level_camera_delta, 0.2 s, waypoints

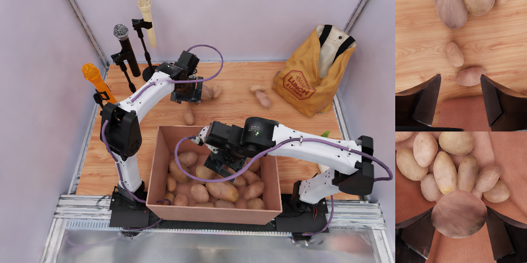R 69 740 275, -26 95 16, 48 -2 88, 78. L -79 800 579, 11 90 43, 99 -5 -16, 66. Camera 947, -5 88 48, 100 5 0

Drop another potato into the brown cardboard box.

R497493502502500504459 L502499502502499500499
